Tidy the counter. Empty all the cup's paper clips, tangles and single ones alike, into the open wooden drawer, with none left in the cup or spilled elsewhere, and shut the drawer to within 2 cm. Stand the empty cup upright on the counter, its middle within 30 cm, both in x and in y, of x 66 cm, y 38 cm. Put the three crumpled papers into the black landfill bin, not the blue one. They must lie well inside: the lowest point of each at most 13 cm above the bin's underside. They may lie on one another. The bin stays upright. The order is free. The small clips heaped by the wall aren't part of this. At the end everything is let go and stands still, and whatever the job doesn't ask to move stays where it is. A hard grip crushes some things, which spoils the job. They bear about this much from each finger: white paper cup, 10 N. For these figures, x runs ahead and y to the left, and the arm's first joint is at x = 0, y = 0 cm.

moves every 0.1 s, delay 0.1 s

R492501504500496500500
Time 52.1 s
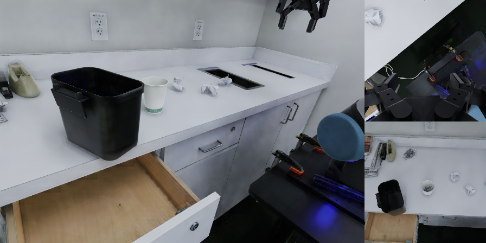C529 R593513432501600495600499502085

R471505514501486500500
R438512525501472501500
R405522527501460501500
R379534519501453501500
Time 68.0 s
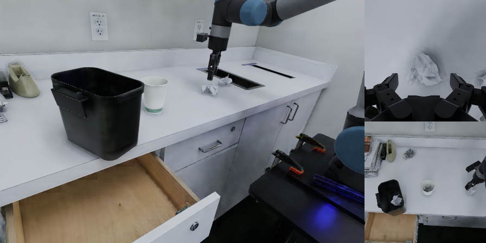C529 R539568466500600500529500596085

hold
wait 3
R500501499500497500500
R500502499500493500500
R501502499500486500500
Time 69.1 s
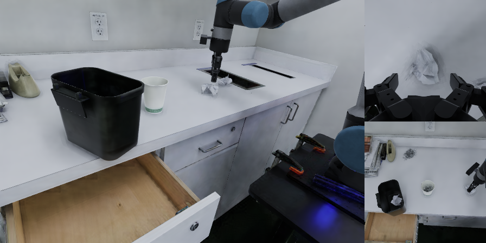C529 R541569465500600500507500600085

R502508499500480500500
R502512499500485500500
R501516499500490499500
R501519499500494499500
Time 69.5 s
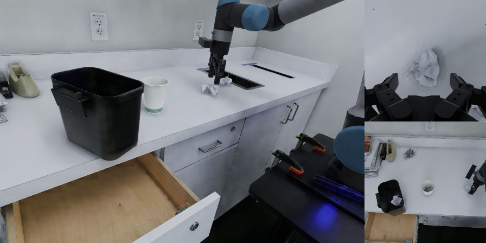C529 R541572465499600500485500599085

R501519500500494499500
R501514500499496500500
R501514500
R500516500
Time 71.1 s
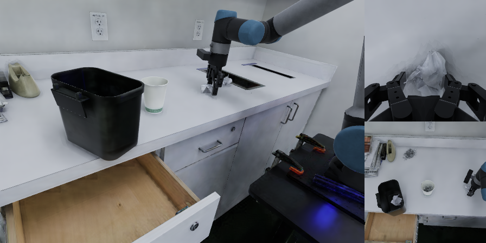C529 R541582465500600500479500598060

hold
R500490498
R499478497
R490464487500497500490
R481458478501494500490
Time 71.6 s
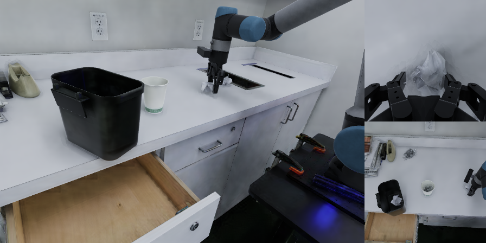C529 R541578464500600499478501598060

R472458467501491500490
R469461464501491500490
R467463462500491501490
R467463462501491501490
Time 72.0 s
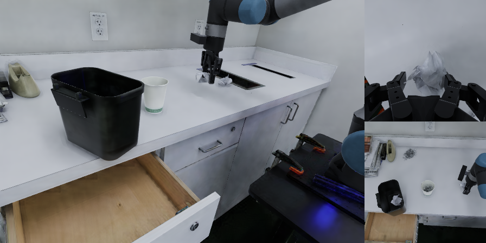C529 R532565452501600499469501595059

R468463461501490501490
R468464460501490501490
R468463461500491501490
R467464461501491501490
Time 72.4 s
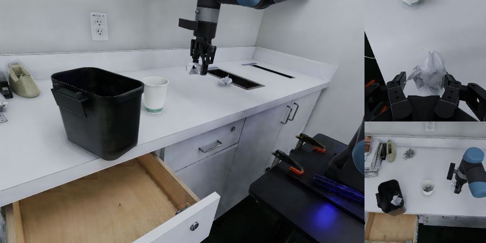C529 R520554438501600499458501591059

R468464461501491501490
R468466461501491500490
R474472469500493500490
R479478476500494500490
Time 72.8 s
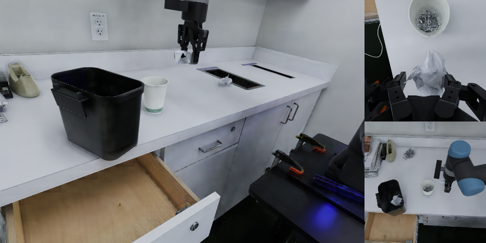C529 R509542424500600500448500585059

R490488488500497501490
R495494495
hold
R499497500
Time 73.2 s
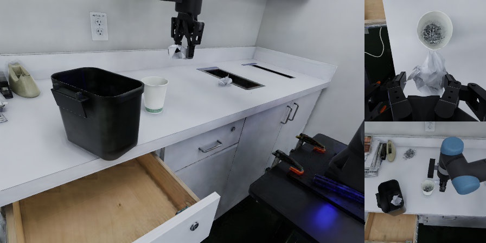C529 R505538420500600500445500583059

R499498500
R499498500
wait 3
R494497496500498500490
R476494483500494500490
R453492465500488500490
R433492444500483500490
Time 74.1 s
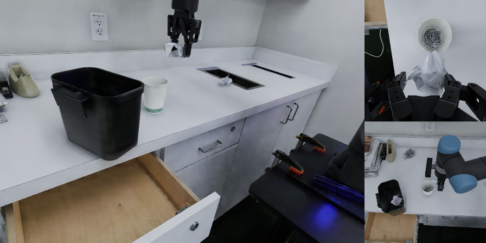C529 R500536417500600500441500581059

R424493425500480500490
R423496410500478500490
R430500403500478499490
R442504405500480499490
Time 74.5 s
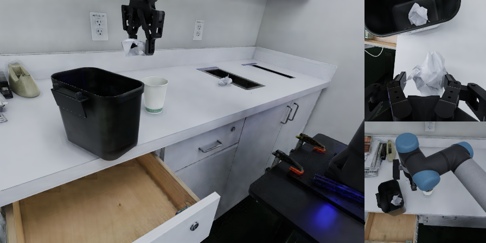C529 R474533390499600500423500564059

R458505419500484499490
R476505446500490500490
R490504476500495500490
R498504494
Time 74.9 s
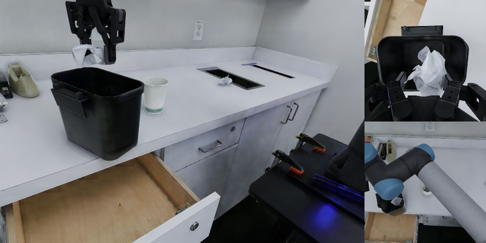C529 R459534364500600500413500549059

R499503499
R500503500
R500503500
R500503500
hold
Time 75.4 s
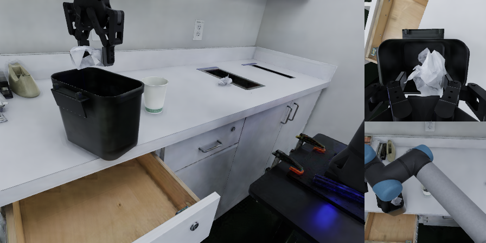C529 R459534363500600500412500548059

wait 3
R499510500
R498534499
R500564498
R504582497
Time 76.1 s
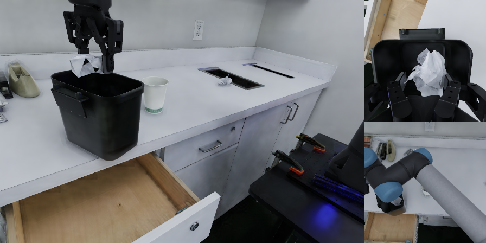C529 R458542363500600500412500548059

R509579496
R509557496
R506528497
R502508499
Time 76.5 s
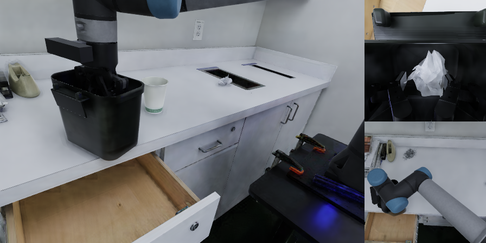C529 R461566362500600500412500548059

hold
hold
hold
R500501500500500500516
R500500500500500500516
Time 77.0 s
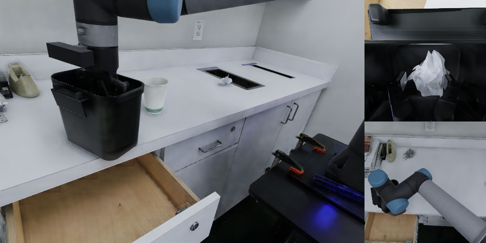C529 R461567362500600500412500548059

R500500500500500500516
R500500500500500500511
hold
hold
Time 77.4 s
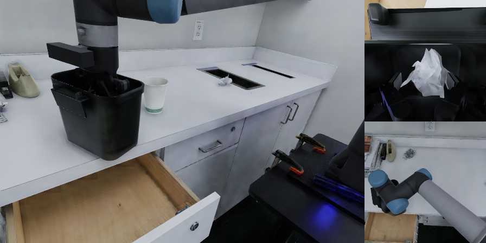C529 R461567362500600500412500548075

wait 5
R500489500
R500477500
R500458500
R500446500
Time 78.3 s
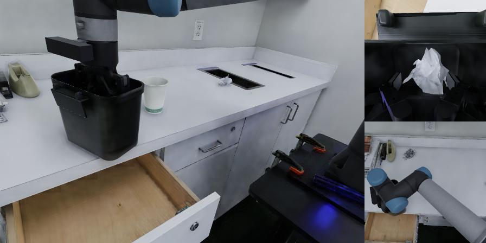C529 R461563362500600500412500548075

R499438500500500500510
R499438500500500500510
R499448500500500501509
R500459500
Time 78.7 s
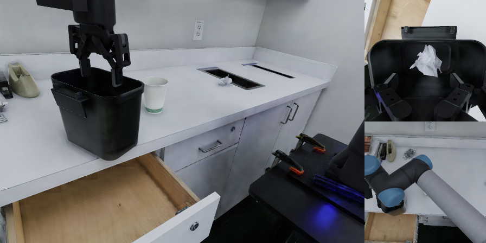C529 R461544362501600500412501548085

R501477500
R501486500
R501495500
R500494500
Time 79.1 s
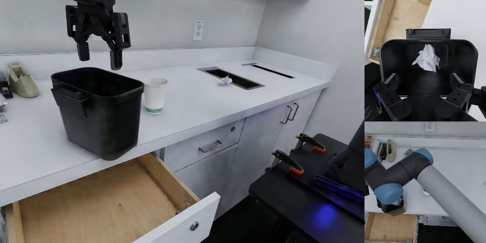C529 R461537362501600500412501548085

R500494500
R500496500
R500498500
hold
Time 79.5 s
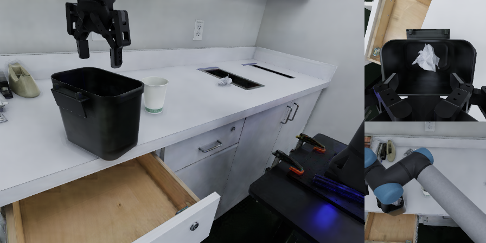C529 R461536362500600500412500548085

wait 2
R500500507
R502503528500502501500
R505507558500504501500
R511511590500506502500
R520515615500507503500
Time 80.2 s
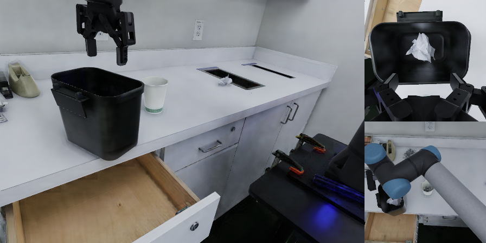C529 R462537374499600500414499551085

R534519633500508504500
R550522644500509504500
R538515595500506502500
R549516596501507502500
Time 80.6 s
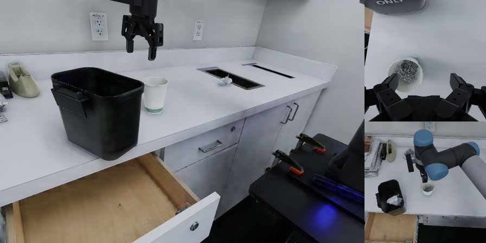C529 R475543420494600500419495559085

R566519605502508503500
R560517593501507502500
R568517585502507502500
R582520586502508502500
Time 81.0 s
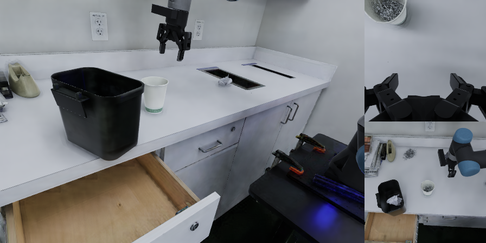C529 R495549453491600503425492566085

R575519575502507502500
R577517564502507502500
R585519559503507502500
R614524571504510502500
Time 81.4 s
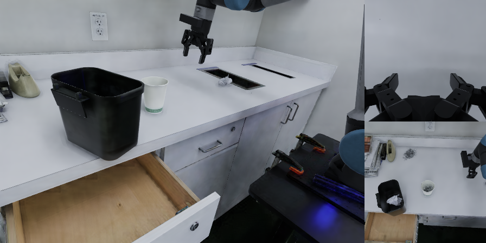C529 R523555478489599506431488572085

R602521553504508501500
R586518537503507501500
R565514523502505500500
R541509513501503500500
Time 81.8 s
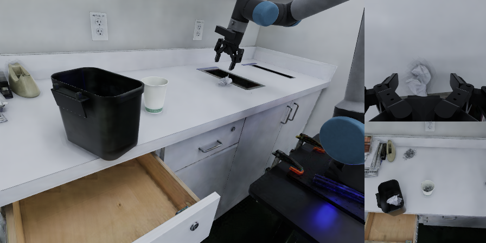C529 R558562497488599512439483577085

R518505505
R506503501
R501502500
R501502500
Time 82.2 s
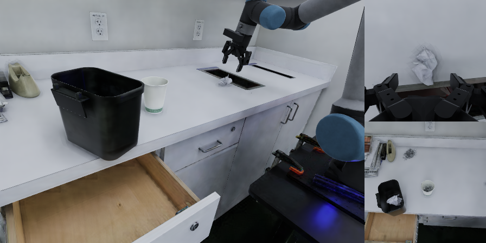C529 R565563499489598513440483578085

R501502500
R501502500
R501502500
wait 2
R500504502498502498500
R499508505495503497500
R497512507493504495500
R496514507493504495500
R496514507493505494500
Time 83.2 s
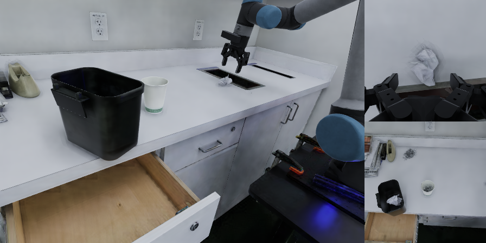C529 R565566501493599508443490581085

R497511505495504495500
R498512503497502497500
R498514501
R498517501499500499500
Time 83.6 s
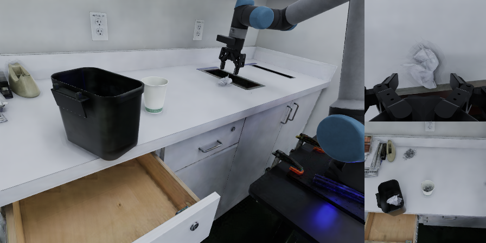C529 R564571502498600502446497584085

R498517501498501499500
R499518501
R498515501498501499500
R499515501
